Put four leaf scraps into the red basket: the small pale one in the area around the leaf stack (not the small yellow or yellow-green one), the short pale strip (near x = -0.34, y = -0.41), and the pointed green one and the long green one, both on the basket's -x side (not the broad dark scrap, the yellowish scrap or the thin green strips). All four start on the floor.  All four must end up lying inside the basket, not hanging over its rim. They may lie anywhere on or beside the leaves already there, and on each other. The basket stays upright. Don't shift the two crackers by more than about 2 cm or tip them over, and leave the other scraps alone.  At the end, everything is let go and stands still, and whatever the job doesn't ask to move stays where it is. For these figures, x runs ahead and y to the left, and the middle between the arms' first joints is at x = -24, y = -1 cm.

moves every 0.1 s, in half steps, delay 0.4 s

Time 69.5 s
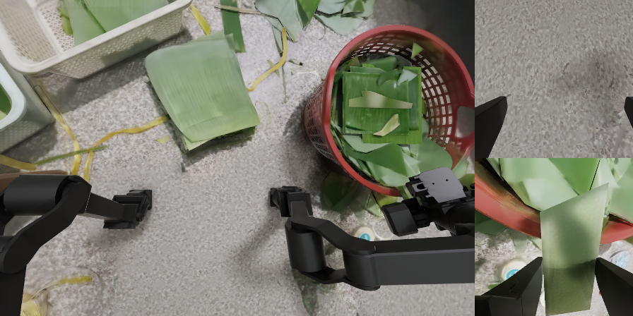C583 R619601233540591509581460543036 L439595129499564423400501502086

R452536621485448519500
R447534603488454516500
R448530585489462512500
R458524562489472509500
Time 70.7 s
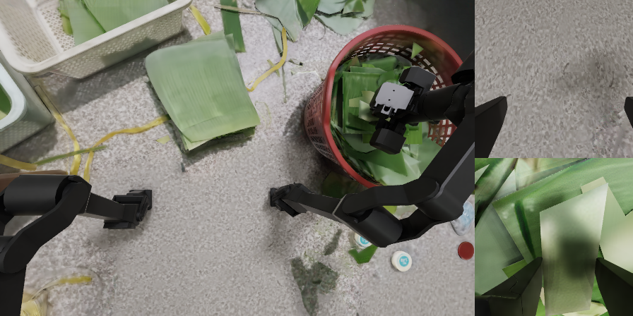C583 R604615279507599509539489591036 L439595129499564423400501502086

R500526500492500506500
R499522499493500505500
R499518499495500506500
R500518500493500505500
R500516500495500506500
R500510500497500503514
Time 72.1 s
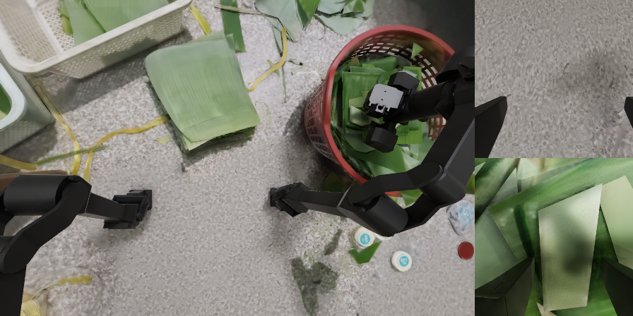C583 R604622278500600501540499592048 L439595129499564423400501502086

R501478501508500494500
R501478501508500494538
R501474501510500492538
R500480500508500494524
R500494500
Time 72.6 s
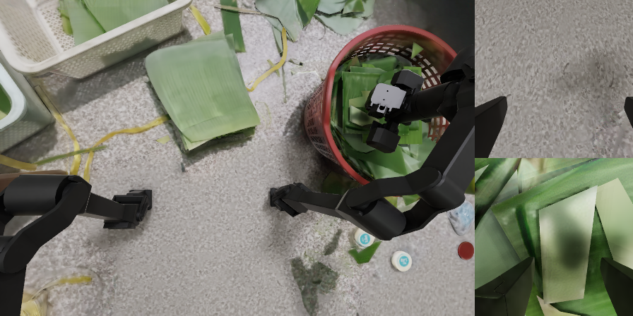C583 R604620278502600504540495592048 L439595129499564423400501502086

hold
hold
hold
hold
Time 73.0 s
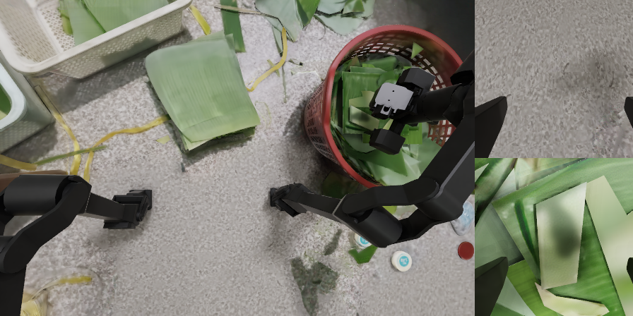C583 R604616278507599509539489591087 L439595129499564423400501502086

R505498494500504500500
R524488476504522498500
R547478451508544497500
R564468426514564496500
R569460403517578496500
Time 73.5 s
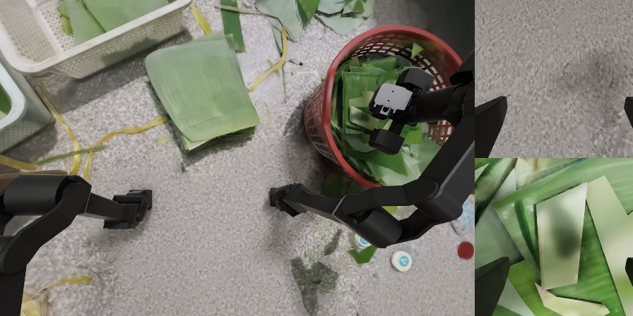C583 R604616278507599509540489591086 L439595129499564423400501502086

R568456383518588495500
R560454371519594491500
R545454366521596489500
R527456368521592489500
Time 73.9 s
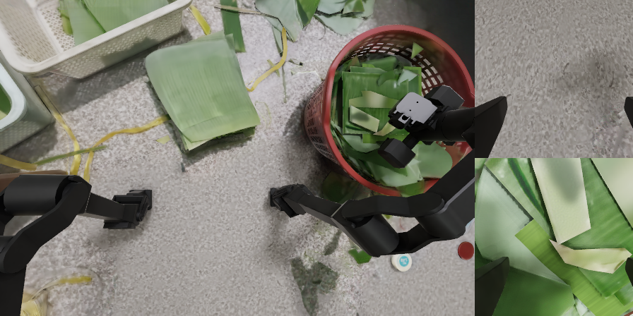C583 R616610265514598513572481567086 L439595129499564423400501502086

R512460379518582489500
R502466399515570489500
R496474424512554492500
R495484455507532495500
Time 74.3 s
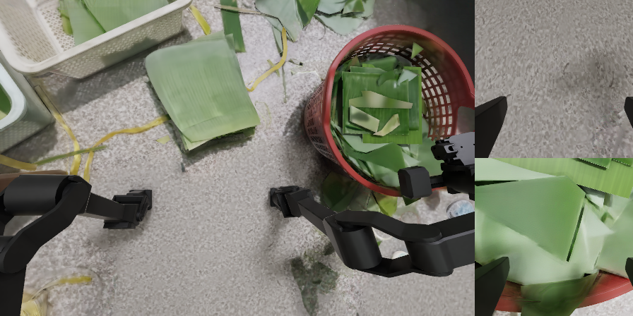C583 R625602241527596512595471514086 L439595129499564423400501502086

R498494482503512497500
R500498497
hold
hold
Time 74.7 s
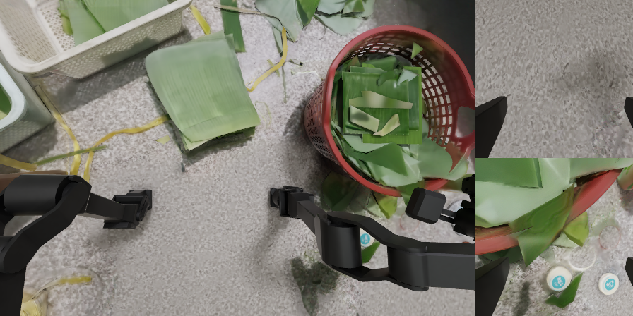C583 R626596222538593506588466466086 L439595129499564423400501502086

hold
R507506493500504503500
R530528470502514507500
R556558438505530512500
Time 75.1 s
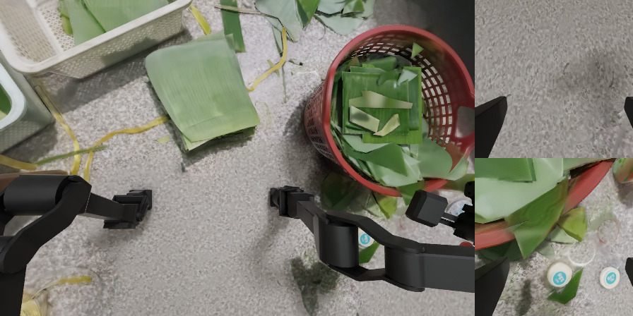C583 R626596221538592505587466466086 L439595129499564423400501502086

R570592404508544518500
R567620372510554522500
R552642347511562523500
R526654337513564525500
R495660339514562523500
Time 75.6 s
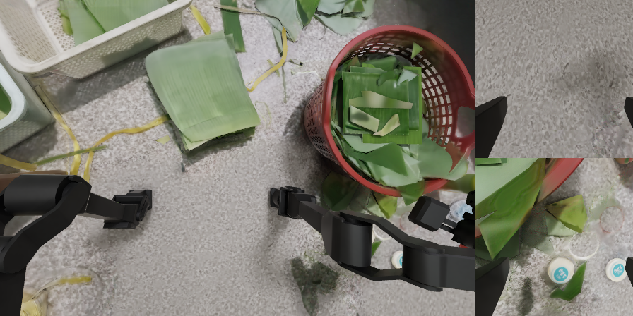C583 R633604213533594502584472453086 L439595129499564423400501502086

R468654353515558519500
R454636381515552516500
R454606413511540512500
R469564451507524507500
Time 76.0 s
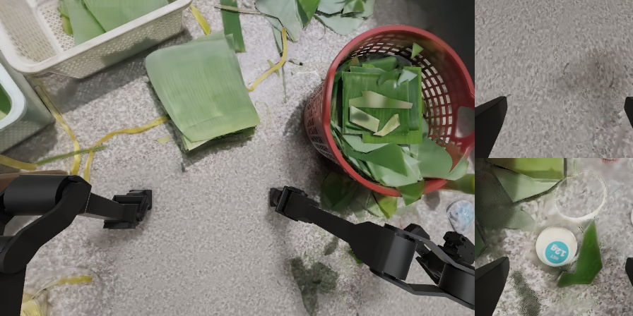C583 R641633183517599499560489421086 L439595129499564423400501502086

R488526481503508503500
R498504496
hold
hold
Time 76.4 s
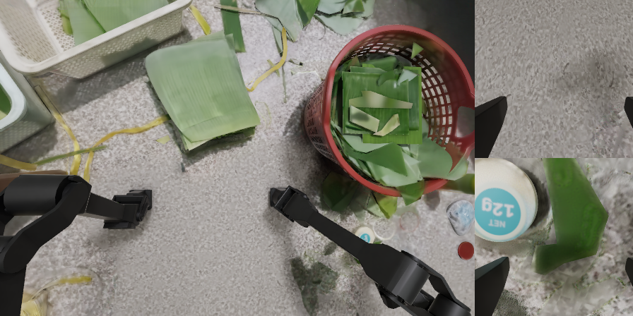C583 R632657161507600504531502405086 L439595129499564423400501502086

hold
hold
R500512500500502500500
R501524501
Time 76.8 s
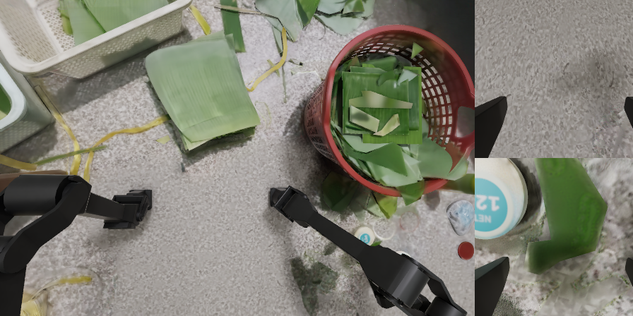C583 R632659160506600505530503405086 L439595129499564423400501502086

R500532503500504500500
R499522501
R499520504
R502522504
R500518503
R499510501
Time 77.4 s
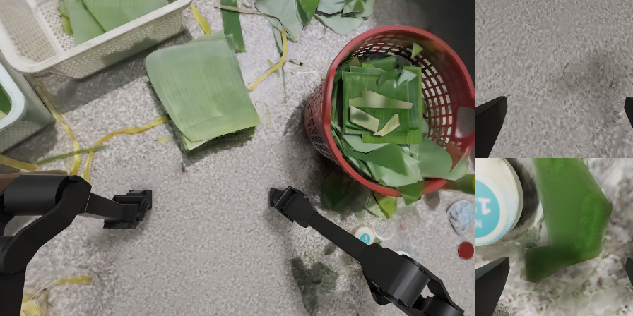C583 R632663160507600505528503404086 L439595129499564423400501502086

R499508501
R499510501
R501510501
R499508501501500501495
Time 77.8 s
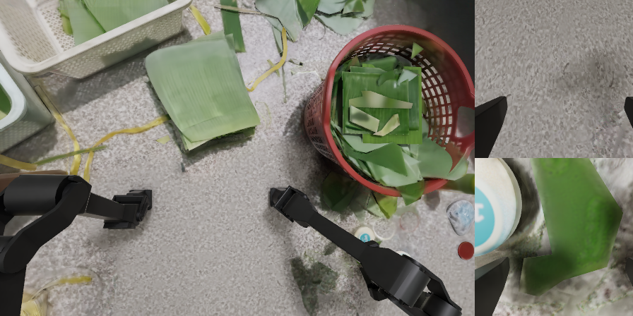C583 R632666161507600505528502404086 L439595129499564423400501502086

R499506501501500501495
R500504500500500500494
R500504503500500500494
R497504503501500501494
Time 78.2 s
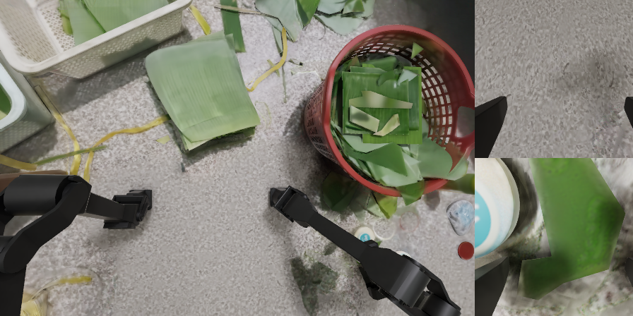C583 R632667161507600504528502404084 L439595129499564423400501502086

R497504503501500501494
R499504501501500501494
R499502501500500500495
R499502501500500500494
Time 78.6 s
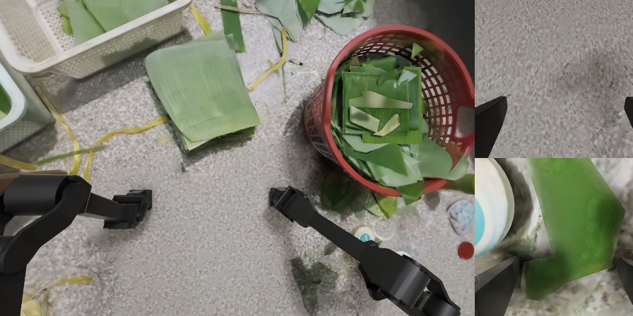C583 R632667160507600503528501404071 L439595129499564423400501502086

R499502501501500501495
R499502501501500501495
R500496497500500500507
R500488492
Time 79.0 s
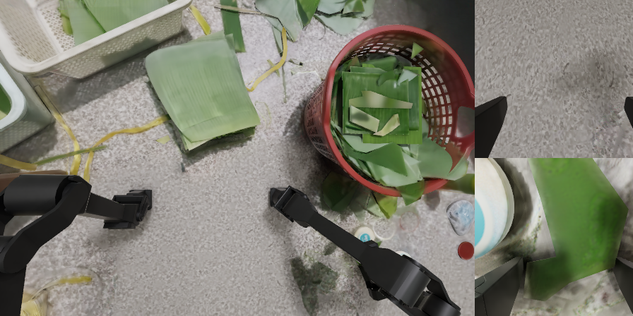C583 R632667160508600503528501404065 L439595129499564423400501502086

R500478492
R502470489
R501468490
R502468489
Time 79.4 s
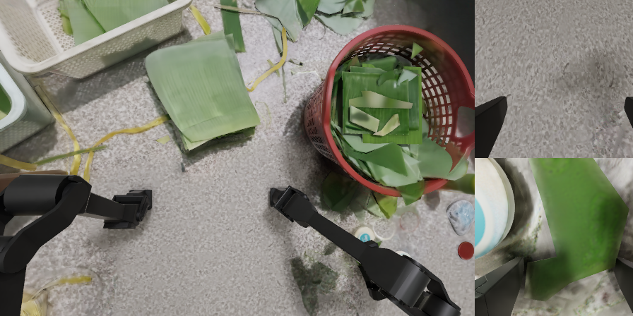C583 R632667160507600504528502404064 L439595129499564423400501502086

R501472490
R501484493
R501494499
R501496499
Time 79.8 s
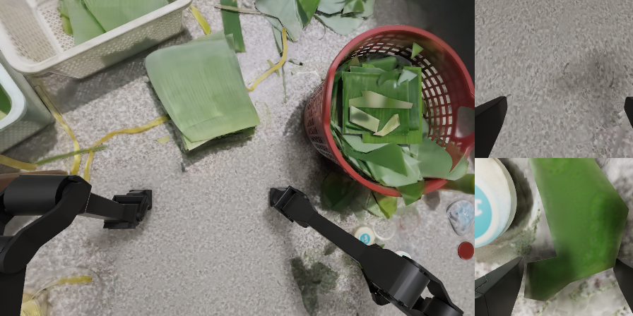C583 R632663159506600505528503404064 L439595129499564423400501502086

hold
R503496497
R503496497
R501496499
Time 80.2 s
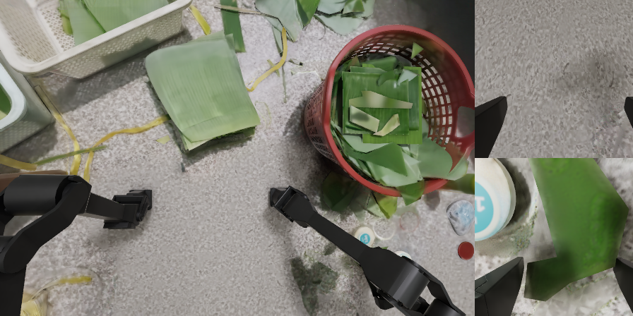C583 R632660158506600505528503404064 L439595129499564423400501502086

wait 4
R509488508
R526456534496492496500
R546414574492484490500
R553376615492476485500
R544350648492472479500
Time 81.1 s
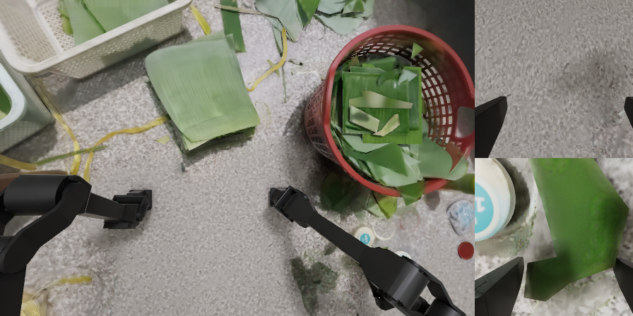C583 R632659158507600504528502404064 L439595129499564423400501502086

R522336670492468476500
R489338679496466475500
R457348674499468475500
R431366651502470477500
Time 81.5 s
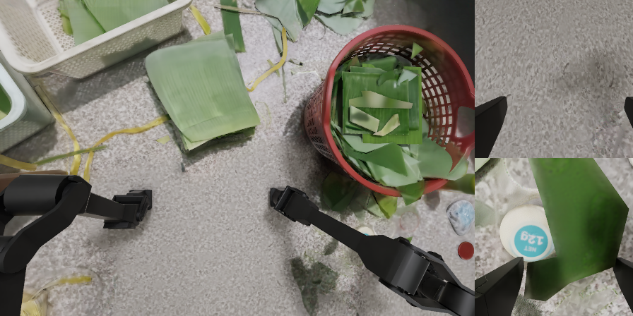C583 R642637179516599500542493410064 L439595129499564423400501502086

R421392623503474481500
R428424586502480486500
R451456545502488491500
R480484517
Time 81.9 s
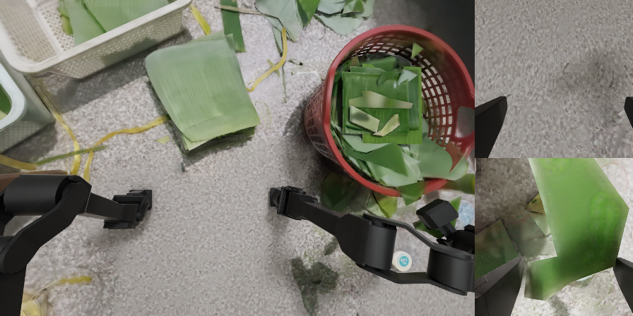C583 R636605213533594504559483421064 L439595129499564423400501502086

R494498503
hold
hold
hold
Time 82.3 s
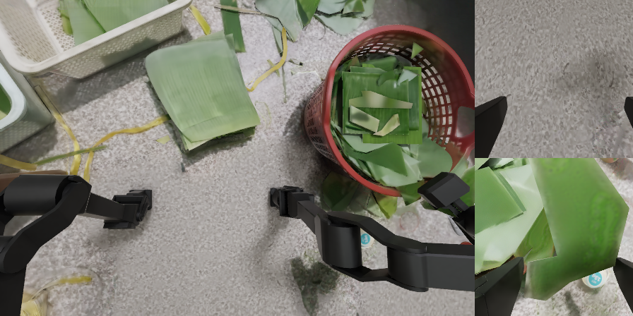C583 R626594224539592509565479427064 L439595129499564423400501502086

R505510515502496504500
R517532553501490514500
R525560601500480527500
R520580636499476534500
R502586647495476533500
R486578632493478529500
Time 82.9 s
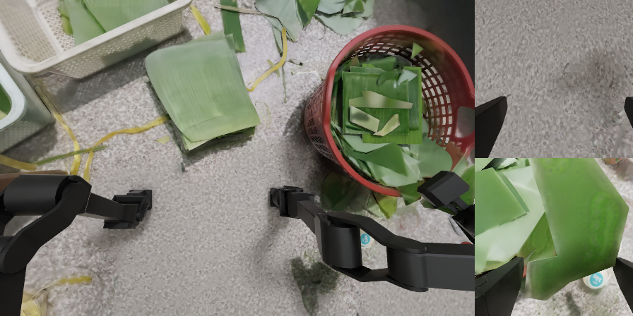C583 R627596229536593511569482430064 L439595129499564423400501502086

R483554587494484519500
R492522533495494509500
R499504507
hold
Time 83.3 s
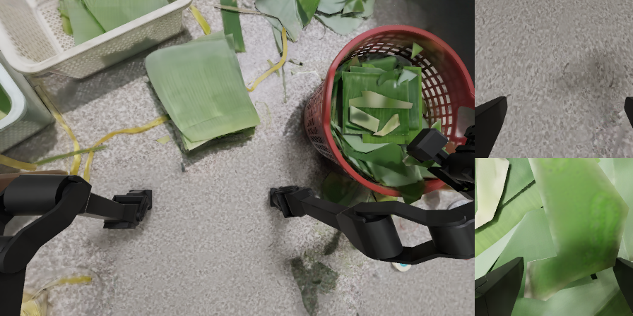C583 R628613257512599512582497442064 L439595129499564423400501502086

hold
hold
hold
R500512500499500501500
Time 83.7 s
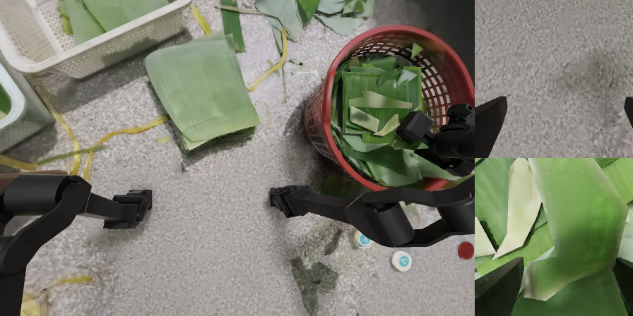C583 R627616261508599510583499445064 L439595129499564423400501502086

R500520497497500503500
R499526499497500506500
R499522499496500507500
R500520500497500506500
R500518500496500504500
R499518501
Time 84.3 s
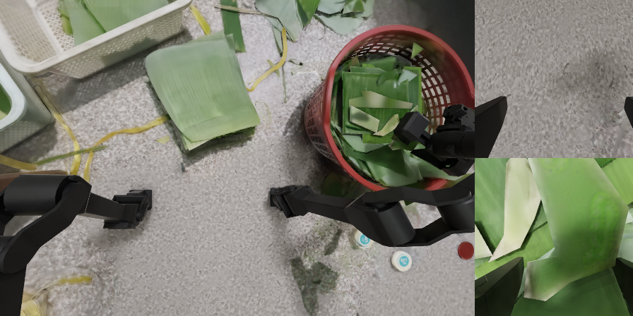C583 R627618261506599509583500445064 L439595129499564423400501502086

R500512500497500503514
R500504500499500501514
R500500497500500500508
hold
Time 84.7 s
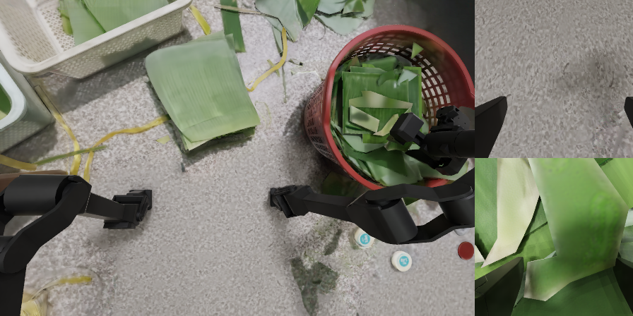C583 R627622261503600507583502445064 L439595129499564423400501502086

hold
hold
hold
R500488500
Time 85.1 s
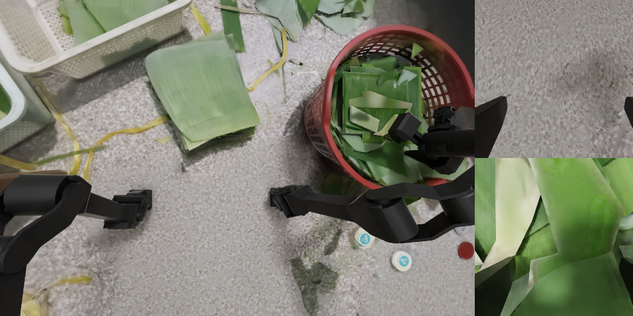C583 R627623261502600506583502445076 L439595129499564423400501502086

R500476500503500497500
R500478500
R501478501504500493500
R501474501507500490500
R500482500504500493500
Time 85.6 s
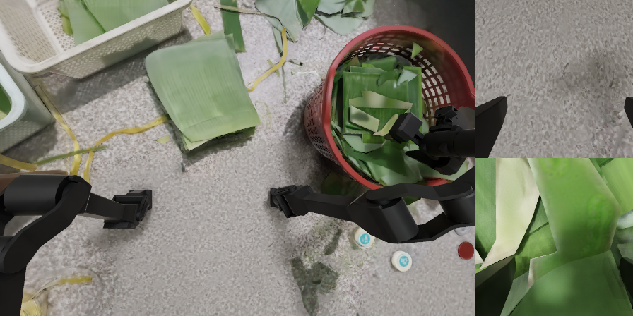C583 R627621261503600507583501445076 L439595129499564423400501502086

R500492500
hold
hold
hold
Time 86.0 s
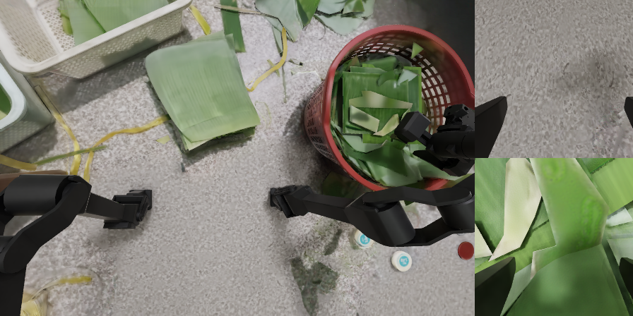C583 R627617261508599509583499445076 L439595129499564423400501502086

hold
R504492487503506497500
R509470457507516490500
R516440417510528480500
R511416383513540471500
R496406367512546465500
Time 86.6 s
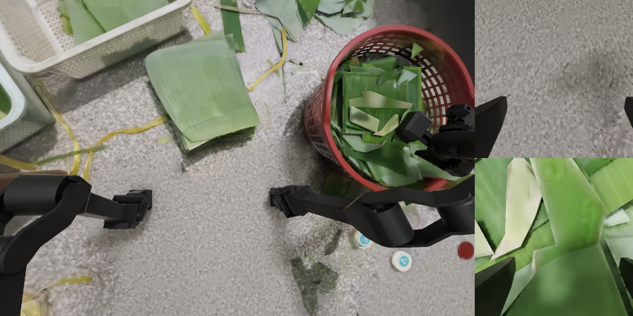C583 R627616260509599510583498444076 L439595129499564423400501502086

R478408367508548464500
R466420383504544466500
R463438410501536472500
R472464445502522483500
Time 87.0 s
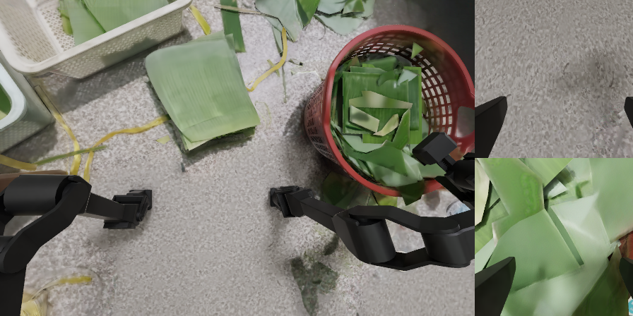C583 R630603242527596513568491427076 L439595129499564423400501502086

R488486478501510493500
R497496497
R499500501
hold
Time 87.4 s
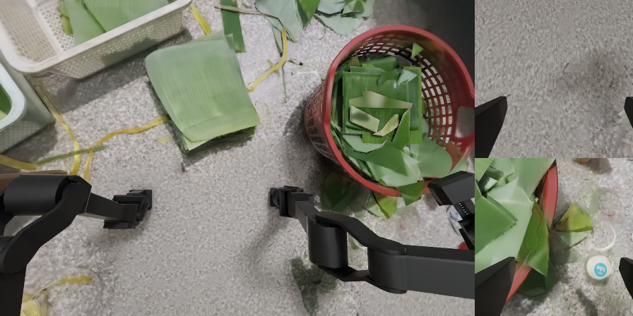C583 R623587220550586504541481411076 L439595129499564423400501502086

hold
hold
hold
hold
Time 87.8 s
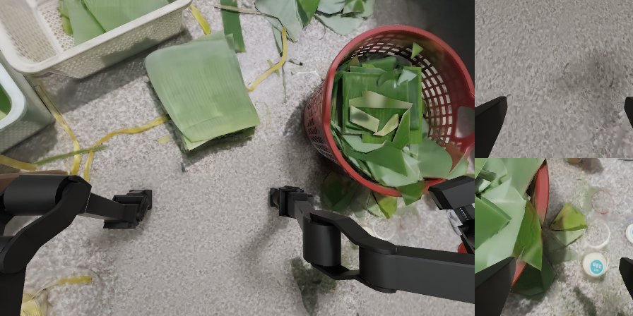C583 R623587220551586504540481411076 L439595129499564423400501502086

hold
hold
hold
hold
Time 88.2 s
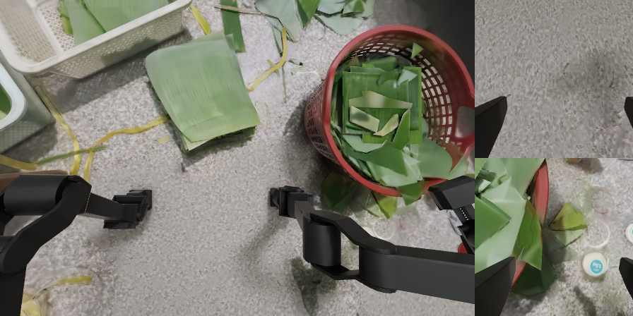C583 R623587220551586504540481410076 L439595129499564423400501502086

hold
hold
hold
hold
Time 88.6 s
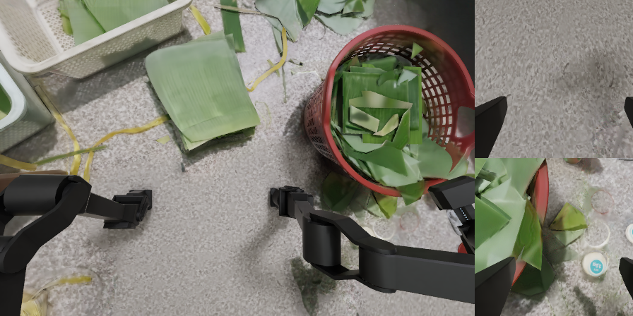C583 R622587220551586504540481410076 L439595129499564423400501502086

hold
hold
hold
hold
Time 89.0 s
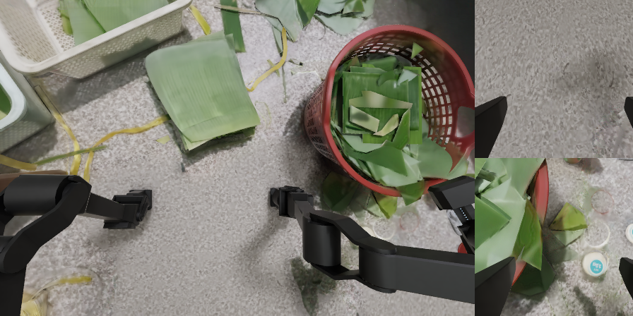C583 R622587220551586504540481410076 L439595129499564423400501502086

done
